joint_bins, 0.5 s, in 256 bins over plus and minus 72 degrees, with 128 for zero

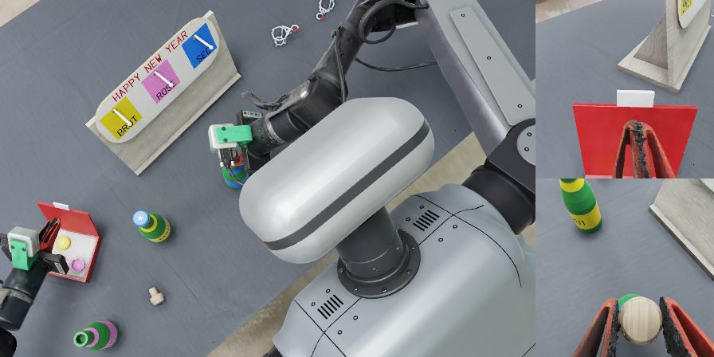R joints 25 150 -38 -50 -73 56, 333 2 179, 33 55 -77, 86 -51 0, 26. L joints -9 108 -80 93 -19 -67, 456 336 124, 56 -73 -39, -79 -61 0, 0. Camera 90 121 1064, 18 -15 -97, -64 -76 0

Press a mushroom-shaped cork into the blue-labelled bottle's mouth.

124 128 127 125 128 126 0 128 128 128 128 128 128 0
